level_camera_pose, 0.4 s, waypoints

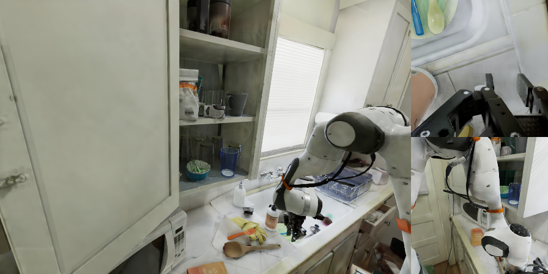R 480 701 686, 1 100 3, 17 3 -99, 34. Camera 943, 1 26 97, 100 -5 0
R620675422501600503517503401034

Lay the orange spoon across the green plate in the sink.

R580667417508599513514512402034
